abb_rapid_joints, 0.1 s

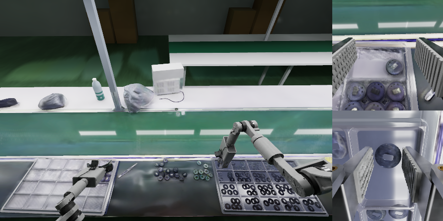R joints -65 92 93 -58 16 79 -81, 531 -310 19, 0 0 -100, 100 -1 0, 30. L joints 93 109 -76 -80 45 31 -54, 490 340 99, 79 -2 -61, -2 -100 0, 59. Torso joints 334. Base. Camera 59 1 875, 74 1 -68, 1 -100 0
T_ROB_R: MoveAbsJ [-65.2,91.5,93.5,-58.1,16.2,79.3,-80.7], vmax, fine, tool0;
T_ROB_R: g_MoveTo 29.9;
T_ROB_L: MoveAbsJ [92.6,109.4,-75.6,-79.6,44.5,31.0,-54.4], vmax, fine, tool0;
T_ROB_L: g_MoveTo 59.3;
Set_torso [334.0];
Set_base [0.0,0.0,0.0];

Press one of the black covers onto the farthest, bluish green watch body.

T_ROB_R: MoveAbsJ [-65.2,91.5,93.3,-58.0,16.2,79.1,-81.0], vmax, fine, tool0;
T_ROB_R: g_MoveTo 25.5;
T_ROB_L: g_MoveTo 61.7;
